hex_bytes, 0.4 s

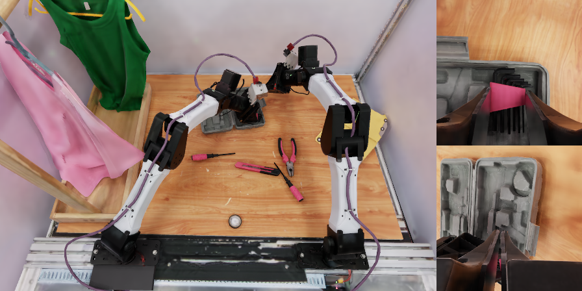R 166 758 701, -65 56 52, 73 65 21, 4. L 128 819 618, 83 54 15, 19 -2 -98, 35. Camera 854, -2 86 51, 100 2 0

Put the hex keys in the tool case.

800800800800800800C7C8A98547557B87917946F0
